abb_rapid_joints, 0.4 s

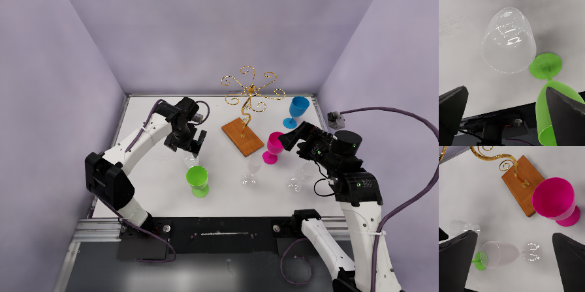R joints 3 42 59 -41 -11 30, 239 -241 302, 88 25 -40, 0 -86 -52, 86. L joints -30 97 90 -71 -2 -11, 276 144 166, 20 -7 -98, -33 -94 0, 86. Camera -110 10 853, 51 0 -86, 0 -100 0
T_ROB_R: MoveAbsJ [3.1,41.7,58.7,-41.3,-11.3,29.6], vmax, fine, tool0;
T_ROB_R: g_MoveTo 85.8;
T_ROB_L: MoveAbsJ [-30.1,97.1,89.5,-70.5,-1.8,-10.7], vmax, fine, tool0;
T_ROB_L: g_MoveTo 85.8;

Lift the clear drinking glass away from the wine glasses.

T_ROB_L: MoveAbsJ [-29.1,99.1,86.7,-66.2,-1.6,-10.8], vmax, fine, tool0;
